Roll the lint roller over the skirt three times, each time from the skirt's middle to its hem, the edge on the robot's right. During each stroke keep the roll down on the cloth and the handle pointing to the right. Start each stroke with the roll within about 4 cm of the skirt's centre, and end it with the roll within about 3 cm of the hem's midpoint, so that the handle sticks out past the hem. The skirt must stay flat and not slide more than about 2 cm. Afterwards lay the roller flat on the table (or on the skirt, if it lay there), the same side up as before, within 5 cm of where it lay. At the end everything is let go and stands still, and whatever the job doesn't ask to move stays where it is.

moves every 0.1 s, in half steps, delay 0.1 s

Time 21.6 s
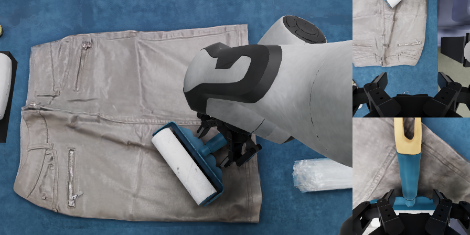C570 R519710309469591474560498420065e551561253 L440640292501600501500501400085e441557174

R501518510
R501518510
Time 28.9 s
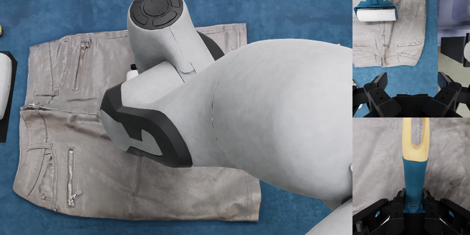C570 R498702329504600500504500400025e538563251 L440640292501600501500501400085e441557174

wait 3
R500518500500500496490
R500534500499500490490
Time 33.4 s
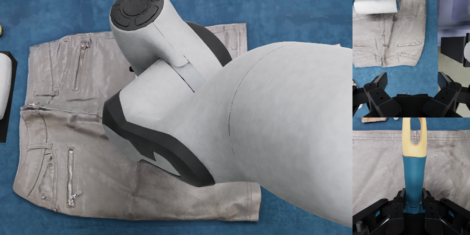C570 R503696326519598501505500400025e540561248 L440640292501600501500501400085e441557174

R496578524500502498490
R532554526
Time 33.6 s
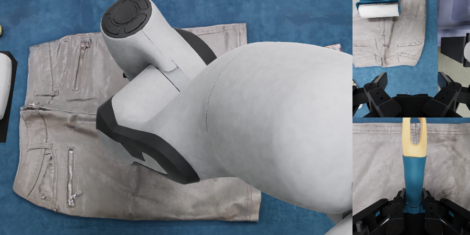C570 R502702326520598499504499400025e537563250 L440640292501600501500501400085e441557174

R564530529
R562516528
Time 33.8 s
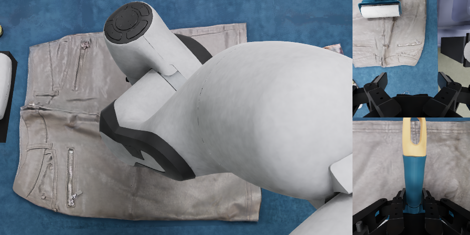C570 R505704327521598499503498400025e537564252 L440640292501600501500501400085e441557174

R575514523
R581512516502498502490
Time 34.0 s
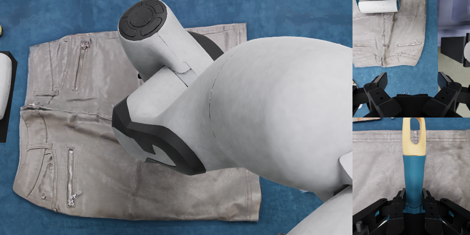C570 R511705328522598499502499400025e538564252 L440640292501600501500501400085e441557174

R589510510
R574508509
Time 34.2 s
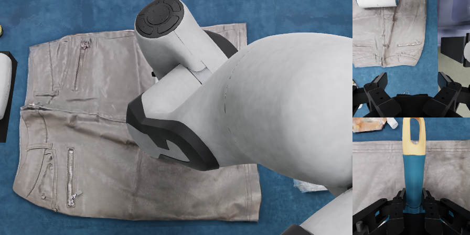C570 R518705329522597499502498400025e540563253 L440640292501600501500501400085e441557174

R576508507
R578506508504496502490
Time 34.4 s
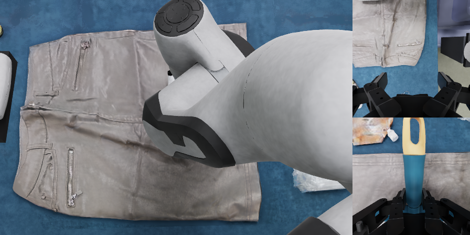C570 R524705329523597499502498400025e542563253 L440640292501600501500501400085e441557174

R586506506504494502490
R572506505504496502490
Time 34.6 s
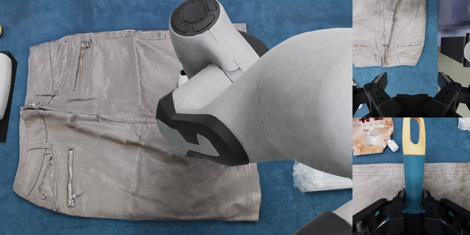C570 R530705330523597499502499400025e544562252 L440640292501600501500501400085e441557174

R576506505502496504490
R580506508502496504490
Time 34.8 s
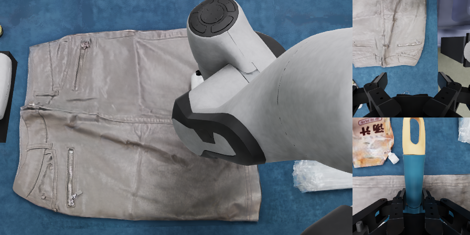C570 R536705330524597499502499400025e546561252 L440640292501600501500501400085e441557174

R588506508504494502490
R574506507504496502490
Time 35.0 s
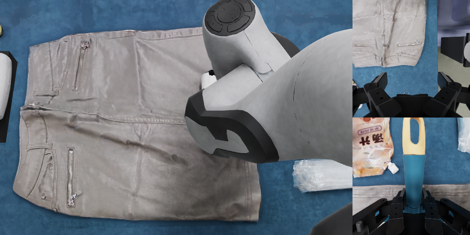C570 R542706330524597499502498400025e548561252 L440640292501600501500501400085e441557174

R576506507504496502490
R578504508504496502490
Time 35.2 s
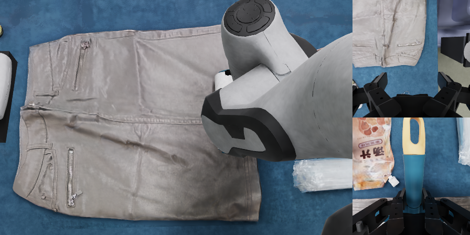C570 R548706330524597499502499400025e550560252 L440640292501600501500501400085e441557174

R588504508504494502490
R574504509502494502490
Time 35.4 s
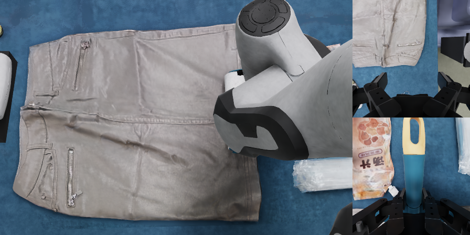C570 R554706330525597499502499400025e551560252 L440640292501600501500501400085e441557174

R529466508
R483428507504496500490
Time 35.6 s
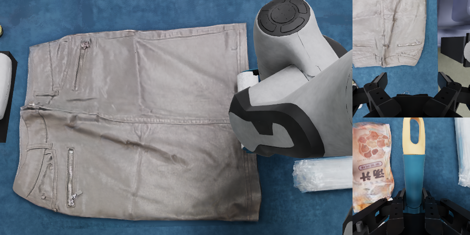C570 R560705330525597499502498400025e553559252 L440640292501600501500501400085e441557174

R440422504
R414428500
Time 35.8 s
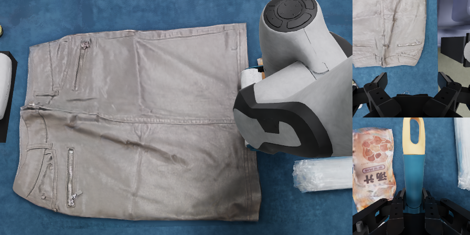C570 R557700331525597500503499400025e554558249 L440640292501600501500501400085e441557174

R404446497500498498490
R402468497
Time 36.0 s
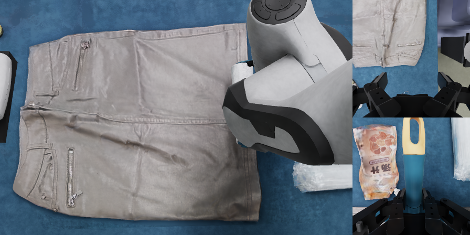C570 R550695330525597501504500400025e554556245 L440640292501600501500501400085e441557174

R404484501
R405492507500502496490
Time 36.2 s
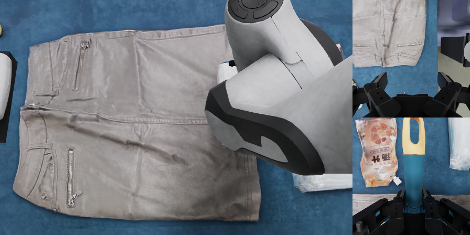C570 R543693329525597501505500400025e553555243 L440640292501600501500501400085e441557174

R403498509
R401502511498502496490
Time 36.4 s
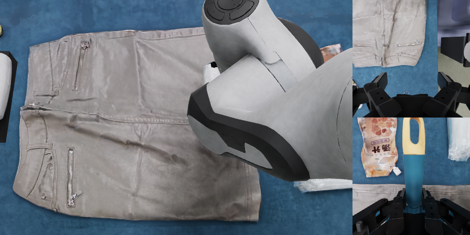C570 R536692328526597502505501400025e551555243 L440640292501600501500501400085e441557174

R401508513
R399514515498504496490
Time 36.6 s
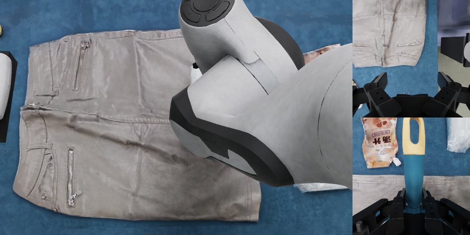C570 R529691328527596502506501400025e550556243 L440640292501600501500501400085e441557174

R395520517
R395522515496504496490
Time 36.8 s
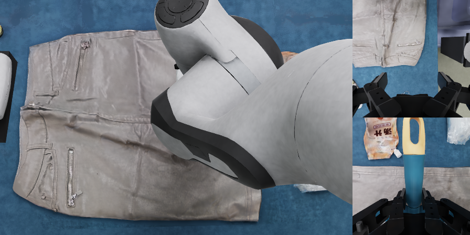C570 R523691328528596503505502400025e547557243 L440640292501600501500501400085e441557174

R393530514496504498490
R391538514496504498490
